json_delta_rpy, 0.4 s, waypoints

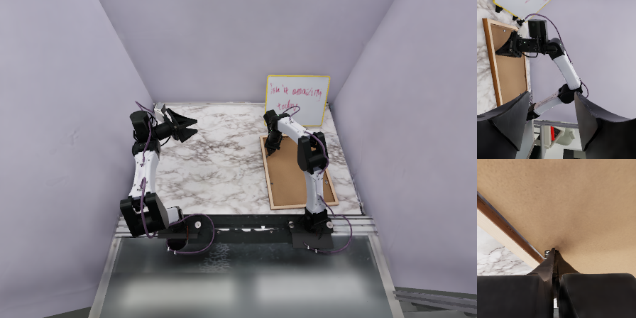R 384 -145 25, 6 -2 -100, -38 -93 0, 0. L 328 214 326, 61 -78 -12, 2 -13 99, 59. Camera -187 38 959, 49 -1 -87, 0 -100 1

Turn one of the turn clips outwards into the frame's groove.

{"right": {"position": {"x": -9.6, "y": 0.9, "z": 1.0}, "rotation": {"roll": 0.7, "pitch": 2.1, "yaw": -20.8}}, "left": {"position": {"x": -0.1, "y": -0.1, "z": -0.2}, "rotation": {"roll": -0.1, "pitch": 0.1, "yaw": 0.0}, "grip": 0.69}}
